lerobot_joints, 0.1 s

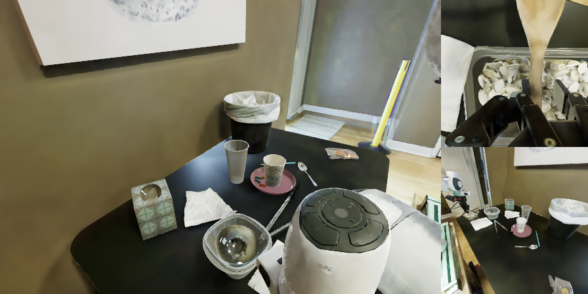R joints 52 22 5 -143 -8 164 46, 237 394 77, 0 -1 -100, -32 95 -1, 32. Camera 224 569 568, 59 -65 -47, -75 -66 -4
{"j1.pos": 52.1, "j2.pos": 21.9, "j3.pos": 5.3, "j4.pos": -143.0, "j5.pos": -8.5, "j6.pos": 164.3, "j7.pos": 46.0, "grip.pos": 37}

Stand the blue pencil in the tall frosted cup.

{"j1.pos": 52.3, "j2.pos": 22.1, "j3.pos": 5.2, "j4.pos": -142.7, "j5.pos": -8.6, "j6.pos": 164.2, "j7.pos": 46.3, "grip.pos": 36}
